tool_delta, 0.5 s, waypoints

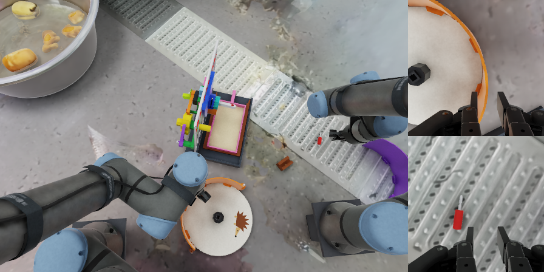R 556 888 319, 10 97 20, 99 -7 -15, 28. L -11 827 116, 0 100 0, -72 0 70, 24. Camera 973, 3 94 34, 100 -3 0

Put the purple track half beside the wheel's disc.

R503657459505479440501 L500500500500500500499
